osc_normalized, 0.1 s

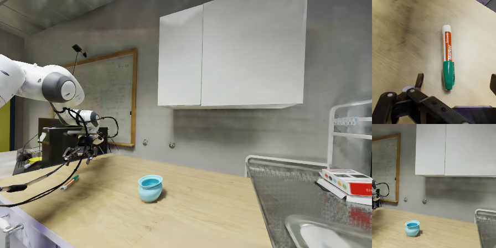R 430 269 73, -49 -42 -76, -65 76 0, 88. Camera 28 -517 325, 93 36 -1, 36 -93 3

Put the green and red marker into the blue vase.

[-0.020, -0.020, -0.051, 0.000, 0.000, 0.000, -1.00]
